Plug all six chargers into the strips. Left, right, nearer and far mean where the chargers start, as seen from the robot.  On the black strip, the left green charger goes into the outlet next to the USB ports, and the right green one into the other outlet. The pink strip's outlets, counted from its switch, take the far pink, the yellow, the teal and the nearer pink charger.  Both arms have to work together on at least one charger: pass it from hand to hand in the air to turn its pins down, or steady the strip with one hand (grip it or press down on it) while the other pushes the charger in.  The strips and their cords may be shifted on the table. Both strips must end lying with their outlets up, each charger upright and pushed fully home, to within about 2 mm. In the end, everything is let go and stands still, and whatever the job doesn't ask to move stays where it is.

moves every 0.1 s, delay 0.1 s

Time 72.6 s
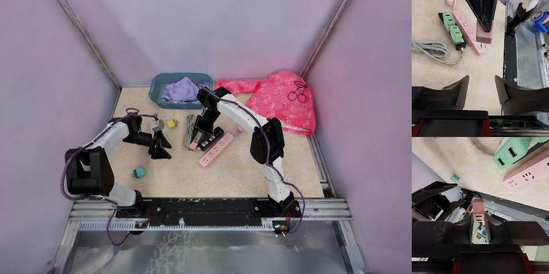C560 R483673344451582471586541470027 L453682337589546499520460411065

R517495501504512485490 L452502481504499519500
R517499500503513484490 L452503480504500520500
R516501499503513484490 L453505479503500519500
R516502498504513484490 L453507478502500520500
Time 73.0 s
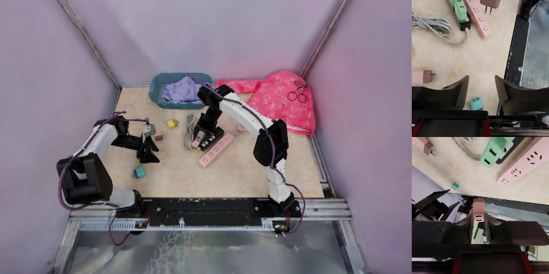C560 R486672345459589479587532462027 L439683334579561505530469410065

R517504497504513483490 L453509477502500521500
R517505496503513483490 L458510477500500519500
R517509496503514482490 L459514475500500520500
R518512496504515481490 L459518472499499521500
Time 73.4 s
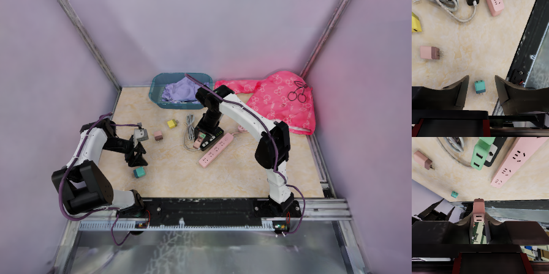C560 R488672345467593486586523455027 L427684332567573511537479410065

R517511496504513483490 L467516475498499518500
R516512496504514482490 L467518479500499521500
R516514496505516481490 L467521483501498523500
R516519495506518478490 L471528485502497525500
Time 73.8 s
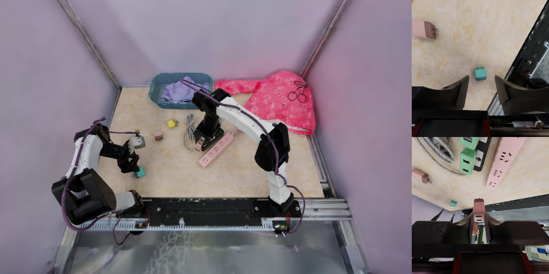C560 R490676343479597491583513446027 L417689326553584513543487410065

R517523493506519476490 L475532489502495525500
R515516496505515482490 L482524494501496519500
R514520497503511487490 L488515498500497512500
R514524499502507490490 L491506501500497507500
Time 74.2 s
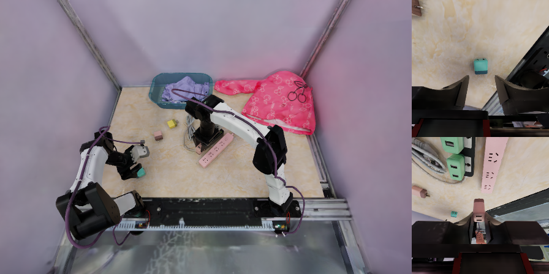C560 R490680341494600497577503436027 L412696322535593515546497411065

R512526498501505492490 L494504499499497504500
R507521499503503495490 L497504496498498502500
R504516500503502497490 L499504495
R504514500503501497490 L500503495
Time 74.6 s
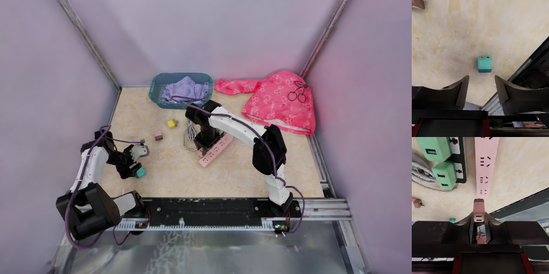C560 R492686339499600496574498433027 L410697323530594517548500412065

R505511501504501498490 L501502495
R505511501503501497490 L501501497
R506511500503501497490 L501500498
R505508501503501498490
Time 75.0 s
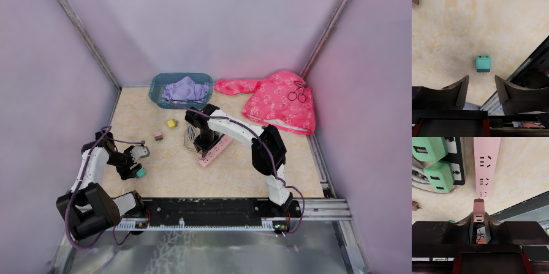C560 R491690338500600497574498432027 L410698322530594516549499413065

R507507501503501497490
R508504501503501497490
R507502501503501497490
R508501501503501497490
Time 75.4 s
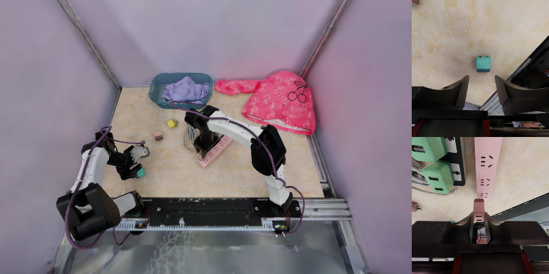C560 R491691338499600497573498432027 L410697322530594516549499413065

R508501501502501497490
R508501501502500498490
R505499501
R504499501
